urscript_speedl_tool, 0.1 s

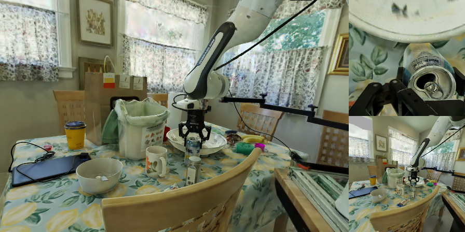R 105 293 768, 0 100 0, 97 0 -23, 66. Camera 384, 2 21 98, 100 -7 0

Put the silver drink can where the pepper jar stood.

speedl(in_tool([0.009, -0.009, -0.007, 0.04, 0.01, -0.02]), a=5)
rq_move(55)
